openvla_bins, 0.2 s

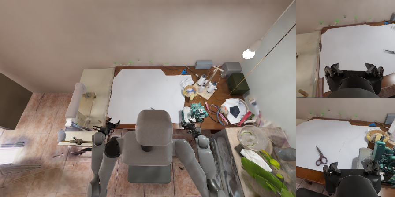R 356 214 1262, -19 -38 91, 97 -23 11, 80. L -318 204 1289, 26 -43 86, 96 23 -17, 89. Camera 1427, -2 -47 -88

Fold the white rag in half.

164 128 115 116 137 137 158 128 128 128 128 128 128 255
